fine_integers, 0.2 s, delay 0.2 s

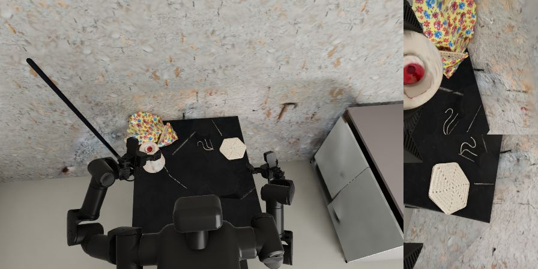R 477 -340 134, 77 23 -60, 28 -96 -1, 108. L 533 222 240, 72 -29 -63, -37 -93 0, 100. Camera -164 -20 1360, 56 -2 -83, -7 -100 -2
47687,-34032,13367,-26715,-3779,-13300,10780,53279,22219,24039,26499,-5181,12628,10009

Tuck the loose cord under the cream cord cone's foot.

47687,-34032,13367,-26715,-3779,-13300,10780,56642,26305,28596,26388,-5139,12816,8390
